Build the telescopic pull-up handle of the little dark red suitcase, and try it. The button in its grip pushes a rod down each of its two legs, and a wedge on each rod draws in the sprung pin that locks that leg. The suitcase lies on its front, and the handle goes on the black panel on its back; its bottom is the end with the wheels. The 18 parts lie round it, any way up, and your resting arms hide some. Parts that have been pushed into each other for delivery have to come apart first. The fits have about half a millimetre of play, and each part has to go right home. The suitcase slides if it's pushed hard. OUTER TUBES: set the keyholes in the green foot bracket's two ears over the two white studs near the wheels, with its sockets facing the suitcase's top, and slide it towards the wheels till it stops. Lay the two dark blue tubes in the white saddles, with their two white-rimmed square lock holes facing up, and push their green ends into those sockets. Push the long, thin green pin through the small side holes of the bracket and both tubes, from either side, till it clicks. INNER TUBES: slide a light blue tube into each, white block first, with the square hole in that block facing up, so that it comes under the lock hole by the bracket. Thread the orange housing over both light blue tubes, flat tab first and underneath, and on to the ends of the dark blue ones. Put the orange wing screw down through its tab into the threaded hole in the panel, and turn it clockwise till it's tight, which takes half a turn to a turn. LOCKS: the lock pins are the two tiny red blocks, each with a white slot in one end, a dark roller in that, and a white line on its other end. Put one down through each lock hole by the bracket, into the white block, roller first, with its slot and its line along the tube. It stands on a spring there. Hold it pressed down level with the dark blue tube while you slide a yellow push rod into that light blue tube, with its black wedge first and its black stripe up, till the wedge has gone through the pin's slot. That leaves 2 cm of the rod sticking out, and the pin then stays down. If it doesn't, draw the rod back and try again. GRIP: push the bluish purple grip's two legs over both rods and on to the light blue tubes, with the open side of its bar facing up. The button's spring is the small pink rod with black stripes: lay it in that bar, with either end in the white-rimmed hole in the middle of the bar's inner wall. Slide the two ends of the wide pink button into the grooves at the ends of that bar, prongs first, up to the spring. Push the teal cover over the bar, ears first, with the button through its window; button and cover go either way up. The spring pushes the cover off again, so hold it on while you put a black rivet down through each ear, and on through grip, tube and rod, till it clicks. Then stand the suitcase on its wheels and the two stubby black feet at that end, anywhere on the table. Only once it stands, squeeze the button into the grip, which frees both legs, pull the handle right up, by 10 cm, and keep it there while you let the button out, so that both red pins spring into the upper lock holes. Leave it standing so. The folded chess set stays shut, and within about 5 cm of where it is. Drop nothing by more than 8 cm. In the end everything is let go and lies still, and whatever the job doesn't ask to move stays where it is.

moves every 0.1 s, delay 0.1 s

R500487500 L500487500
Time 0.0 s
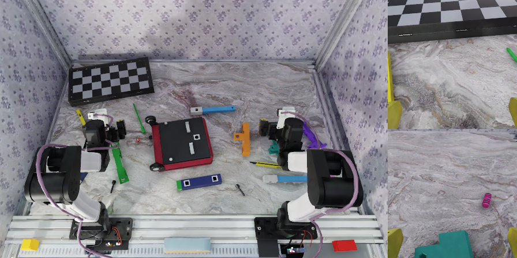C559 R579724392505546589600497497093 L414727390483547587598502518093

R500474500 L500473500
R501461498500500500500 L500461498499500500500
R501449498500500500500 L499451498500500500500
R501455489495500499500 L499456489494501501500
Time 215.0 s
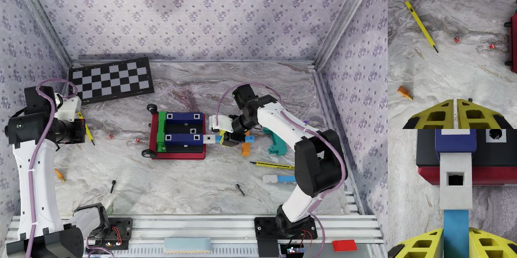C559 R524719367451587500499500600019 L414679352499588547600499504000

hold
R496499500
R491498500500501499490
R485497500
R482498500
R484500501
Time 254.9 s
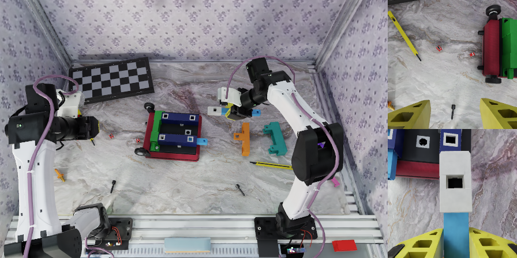C559 R528705387446583511504489599019 L419676354508585551599490501041

R487542496490504496490 L483513494494498509500
R485535498493503497490 L490512495495498506500
R485534499493503497490 L492512496495498504500
R490533499493503497490 L492511496495497504500
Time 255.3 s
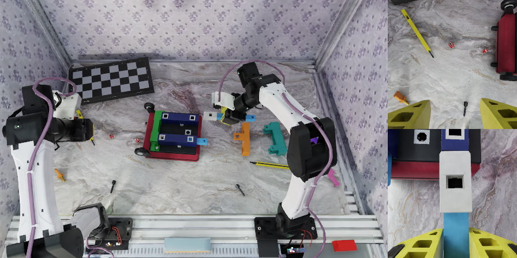C559 R524711386448585508506494600019 L416676353502586550600497501041

R495531499493503497490 L493511497495497503500
R499528499494503497490 L494509497496498503500
R500527499494502497490 L496506499497498501500
R500527498493502497490 L498504500
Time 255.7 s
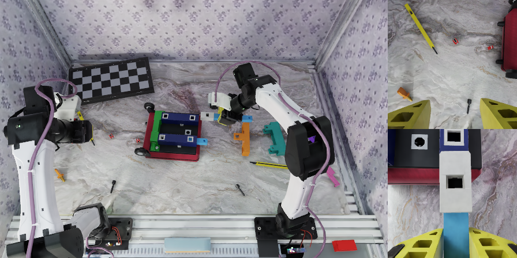C559 R522712386448585508507494600019 L414679351499588547600500503041

R501527497493502497490 L499502500
R501524497494501497490 L500502501
R500516497496501498490 L500502501
R499506499
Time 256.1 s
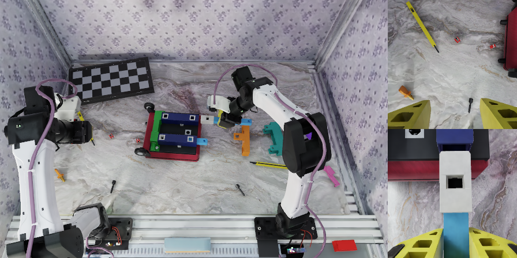C559 R522718386451587504508500600019 L414679351498588547600500503041

hold
hold
hold
hold
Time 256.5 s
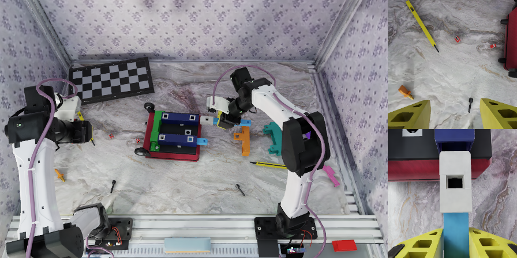C559 R522719386451587504509500600019 L414679352498589546600500504041

R499500499
R496500500
R494500500
R493501501
R492501503
R493500505
R494498506
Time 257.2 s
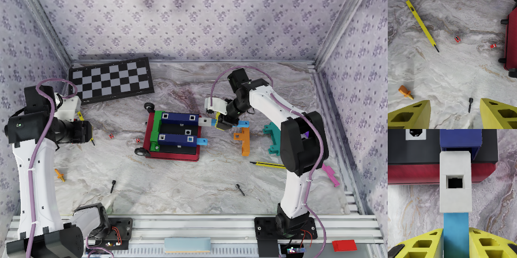C559 R520720385452587503509502600019 L414679352498589546600500504041

R495496506
R494494506503499502490
R494493506503499502490
R494494506503499502490
R494494506503499502490
R495494505502499502490
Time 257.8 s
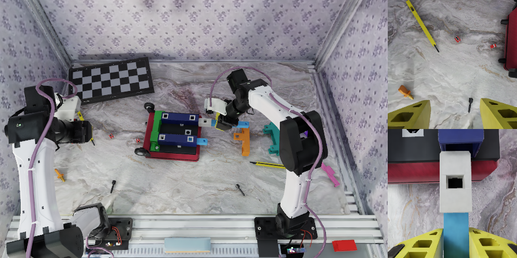C559 R520721385452588503509502600019 L414679352498589546600500504041

R495494505502499502490
R495494503502499502490
R495495501501499503490
R495496501501499503490
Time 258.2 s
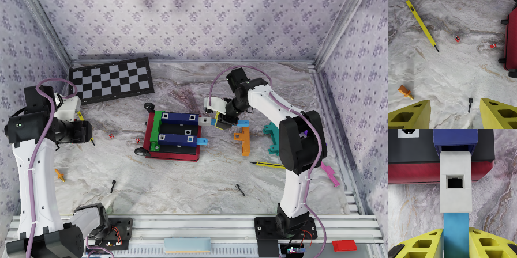C559 R520720386453588504509501600019 L414679352498589546600500504041

R495496501501499503490
R496496501
R496496501
R496496501
R496496501
R496496501
R496496501
R496496501
R497497501
R497498500
R498498500
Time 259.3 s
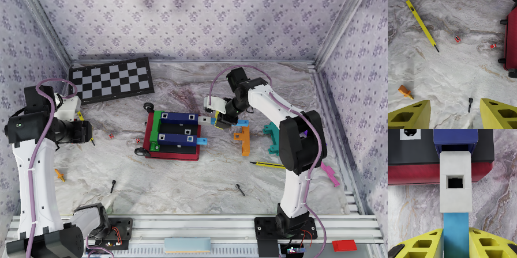C559 R520720386452588504509500600019 L414679352498589546600500504041

R498499499
hold
hold
hold
